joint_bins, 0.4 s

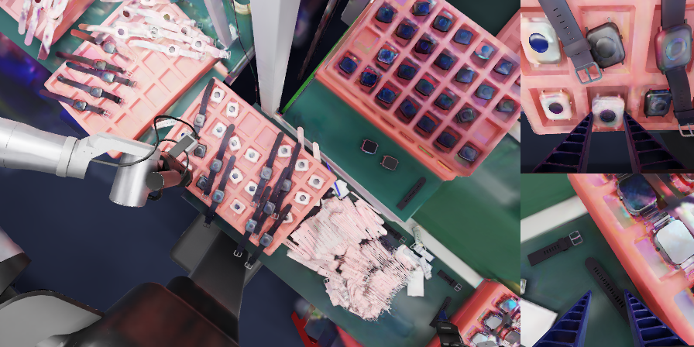R joints -13 -61 0 -47 -74 39 -103, 359 -691 38, 53 -26 -81, -45 -89 0, 45. L joints -56 90 -87 -134 59 56 21, 202 299 64, 4 0 -100, 0 -100 0, 39. Camera 369 115 801, -3 -2 -100, 63 -78 -1

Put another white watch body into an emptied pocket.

121 132 128 142 125 126 116 109 130 125 127 131 125 127 127 66
